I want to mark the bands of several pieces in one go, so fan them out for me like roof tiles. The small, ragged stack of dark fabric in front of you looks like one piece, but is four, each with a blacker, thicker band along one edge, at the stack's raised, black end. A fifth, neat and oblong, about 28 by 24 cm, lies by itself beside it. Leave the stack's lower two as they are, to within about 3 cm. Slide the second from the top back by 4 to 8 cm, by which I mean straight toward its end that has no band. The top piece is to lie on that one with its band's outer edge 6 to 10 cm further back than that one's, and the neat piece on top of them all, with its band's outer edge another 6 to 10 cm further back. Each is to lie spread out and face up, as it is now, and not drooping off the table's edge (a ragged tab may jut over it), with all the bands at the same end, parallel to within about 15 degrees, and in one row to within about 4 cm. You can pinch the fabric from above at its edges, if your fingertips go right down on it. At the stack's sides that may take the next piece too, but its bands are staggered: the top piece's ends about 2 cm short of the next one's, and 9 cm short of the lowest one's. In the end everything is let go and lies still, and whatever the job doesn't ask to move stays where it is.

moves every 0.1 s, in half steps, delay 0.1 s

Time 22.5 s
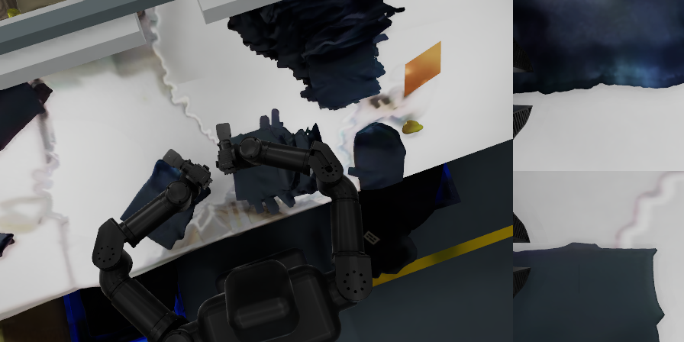C579 R481855318501600500598499518022e558771295 L452850304493600503559502581030e406769235

hold
R499502501
R496504501
R496506501
R497510500
R500512500
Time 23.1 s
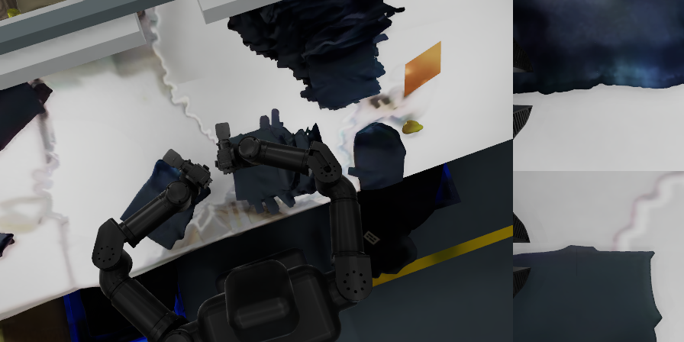C579 R480855319500600500598500518022e557771295 L452850304493600503559502581030e406768235

R503512497
R503512497
R501510499
R501510499
